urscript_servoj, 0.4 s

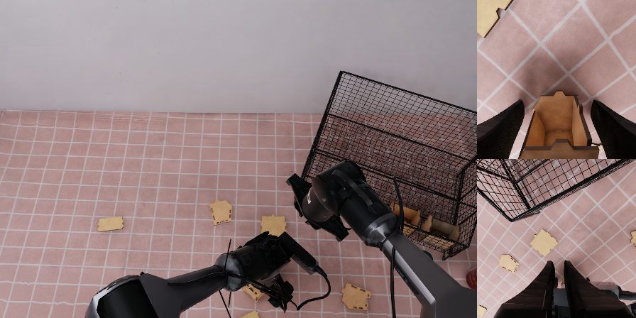R joints 27 95 -76 -2 65 78, 312 -134 154, 13 7 -99, -75 -65 -15, 12. L joints -58 121 -82 -2 53 -13, 214 -46 13, 1 0 -100, -71 -71 -1, 76. Camera 18 8 939, 47 0 -88, 0 -100 1
servoj([0.4713, 1.6645, -1.3181, -0.0306, 1.1345, 1.3669]) # right
rq_move(225) # right
servoj([-1.0208, 2.1050, -1.4279, -0.0297, 0.9250, -0.2185]) # left
rq_move(62) # left

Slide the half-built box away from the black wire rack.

rq_move(226) # right
servoj([-1.0177, 2.1045, -1.4135, -0.0405, 0.9177, -0.2182]) # left
rq_move(150) # left
